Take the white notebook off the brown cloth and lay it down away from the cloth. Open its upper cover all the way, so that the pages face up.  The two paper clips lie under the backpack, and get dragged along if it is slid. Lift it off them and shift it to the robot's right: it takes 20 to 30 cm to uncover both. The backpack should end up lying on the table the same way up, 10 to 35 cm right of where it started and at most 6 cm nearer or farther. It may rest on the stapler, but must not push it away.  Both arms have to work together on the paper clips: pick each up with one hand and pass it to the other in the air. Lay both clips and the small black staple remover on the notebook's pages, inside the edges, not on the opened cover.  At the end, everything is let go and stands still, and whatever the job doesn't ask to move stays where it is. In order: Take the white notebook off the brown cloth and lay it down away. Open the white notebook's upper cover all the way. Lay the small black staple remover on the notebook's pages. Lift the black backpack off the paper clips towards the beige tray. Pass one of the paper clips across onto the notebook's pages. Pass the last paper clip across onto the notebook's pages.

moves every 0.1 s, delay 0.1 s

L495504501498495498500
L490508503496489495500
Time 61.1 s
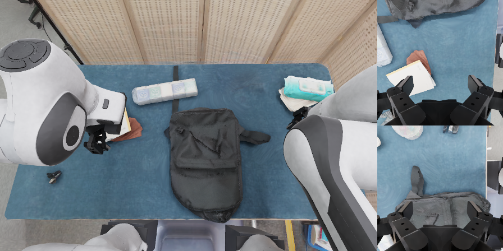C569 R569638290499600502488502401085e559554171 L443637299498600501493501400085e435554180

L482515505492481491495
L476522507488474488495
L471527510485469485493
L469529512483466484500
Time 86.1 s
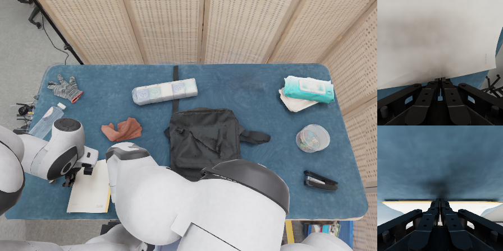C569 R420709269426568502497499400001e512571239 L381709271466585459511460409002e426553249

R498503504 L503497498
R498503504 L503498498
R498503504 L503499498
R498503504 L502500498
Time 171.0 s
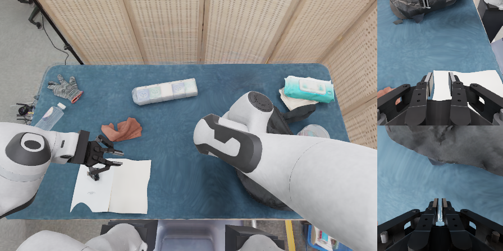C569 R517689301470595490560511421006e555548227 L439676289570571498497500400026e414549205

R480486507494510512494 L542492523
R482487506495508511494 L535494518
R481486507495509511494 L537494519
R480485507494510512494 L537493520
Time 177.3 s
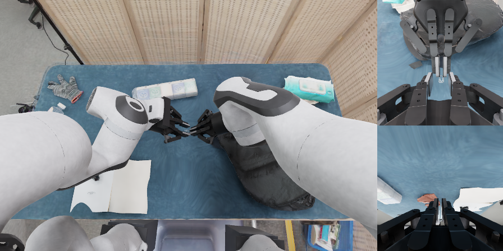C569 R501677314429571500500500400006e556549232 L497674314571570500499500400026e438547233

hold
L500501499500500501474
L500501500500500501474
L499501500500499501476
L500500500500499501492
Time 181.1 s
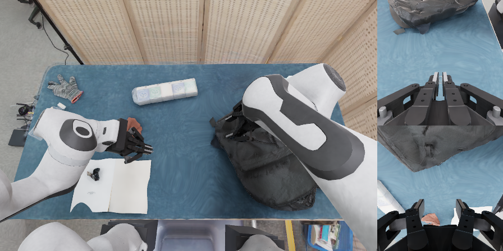C569 R534658309456590500497499400056e559545204 L460678295568573496499496400006e420547215

R583456452499502472511 L437507450505500496494e498506454
R579460455499503473519 L436509452505500497494
R574463457499503474509 L435510453504501498494
R561471462498503478513 L435511454504501499494
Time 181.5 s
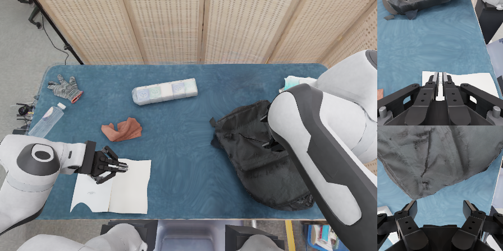C569 R557644300481598501495500400076e555548186 L439681279570571497499497400006e417549203

R549477467498502481500 L435512455504501499494
R531487474498502487500 L435515457503501499494
R518494480498501491500 L434519458
R510498484498501494500 L442527463500503501494
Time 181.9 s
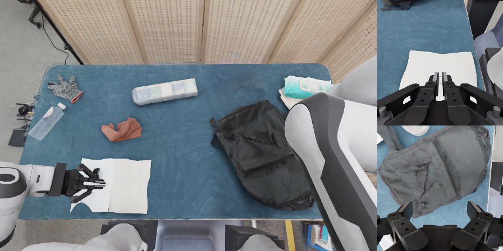C569 R570637295496600502493501400085e551551178 L420684266571570502502501400006e418549200

R508500485498501495500 L451534468498504502494
R507500485498501495500 L468543478497505502494
R507500485498501495500 L481550488497506502494
R506500486498500496500 L488551491495507504494
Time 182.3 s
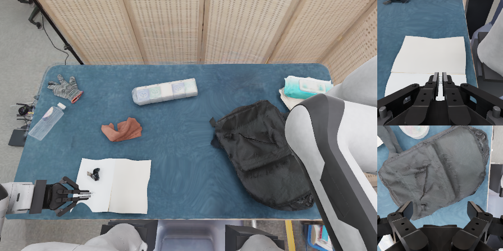C569 R571637295497600501493501400085e551552178 L408689259573568507505505400006e418548213

R504500489 L491550489493508504494
R502500493 L493539491495506503494
R501500496 L494528496499503501494
L494517500502501500514
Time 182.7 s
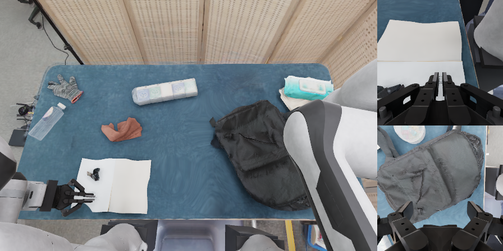C569 R573637291501600500493500400085e549553175 L407703256571571497498498400006e423554251

L495509504504499500511
R499501502 L496505505504499500511
R499501502 L498504506505499500500
R499501502 L499504506504499500500
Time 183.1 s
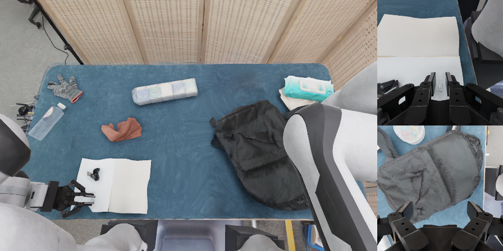C569 R573637291501600500492500400085e549553174 L406705255571571496498496400017e423557256

R499501502 L499504506504499500500
R499501502 L499504504503499500500
R499501502 L499504502
R499501502 L499503500
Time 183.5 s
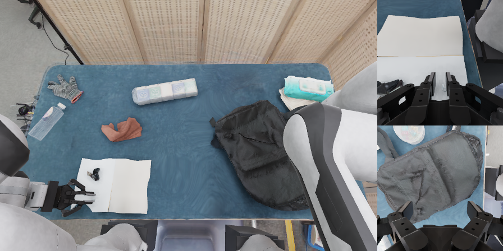C569 R573637291501600500492500400085e549553174 L406705256571571499499500400017e422557256

R499501502 L499503499
R499501502 L494493501499501500505
R499501502 L489483504499501500505
R499501502 L480463509500501500516
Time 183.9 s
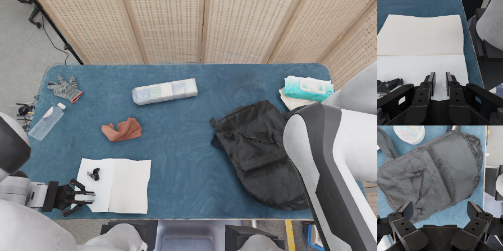C569 R573637291501600500492500400085e549553174 L405705257571571500499501400020e422557256

R499501502 L472445511499500500512e497470429
R500501502 L470432517500499500522
R500500502 L472426524501498500512
R500500502 L480436523503497499517
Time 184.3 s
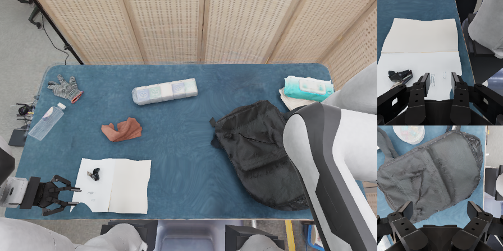C569 R573637291501600500492500400085e549553175 L395693258570571495496497400039e422553248

R500499503 L488448520503497499506
R500499503 L498468511502498499505
R500498502 L504483504
R500499502 L508493500
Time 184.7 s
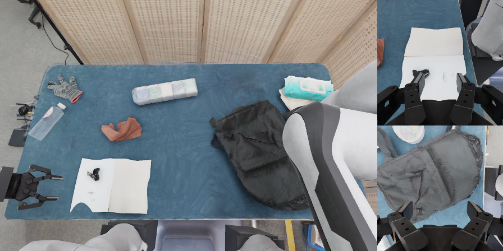C569 R573637291501600499493499400085e549553175 L388679264570571500498501400051e419548228

L508498497
L507499496
L507499496
L507499498
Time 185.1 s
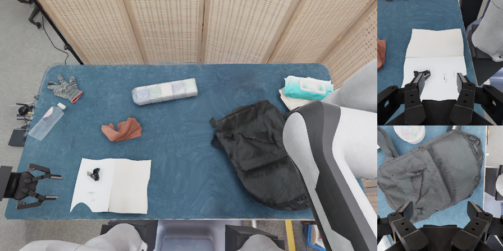C569 R573637291501600499493499400085e549553175 L388678264570571499498501400051e419548225

L507498500
L504498501
L502499502
hold
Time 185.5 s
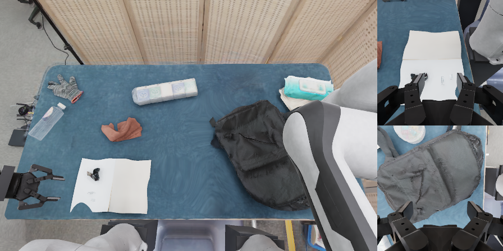C569 R573637291501600499493499400085e549553175 L390678263571571497497499400051e418548222

L498501501
L497503500
L498503500
L498502499
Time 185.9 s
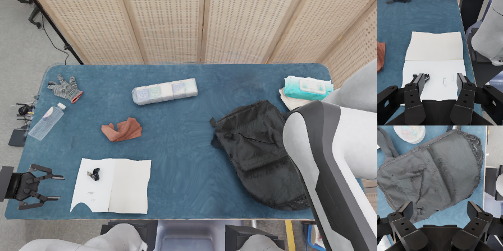C569 R573637291501600499493499400085e549553175 L390677264571570500499501400051e418547219

L499502499
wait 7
L499501499
L499501499
hold
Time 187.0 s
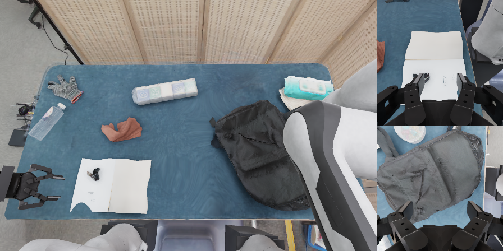C569 R573637291501600500493500400085e549553175 L390678264571571499498500400051e418547220

hold
hold
hold
hold
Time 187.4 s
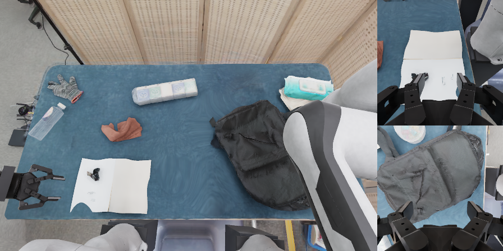C569 R573637291501600500493500400085e549553175 L390678263570571498498499400051e418547221

done
